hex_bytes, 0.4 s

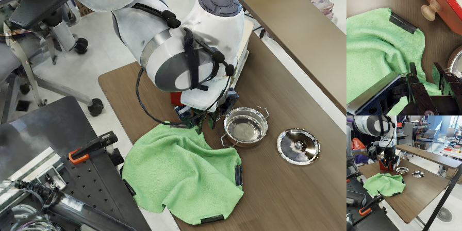R 69 794 530, -1 100 0, 91 1 42, 25. Camera 862, 0 82 57, 100 0 0

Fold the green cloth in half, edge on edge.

84B81C9537EA7EF7CFB1C
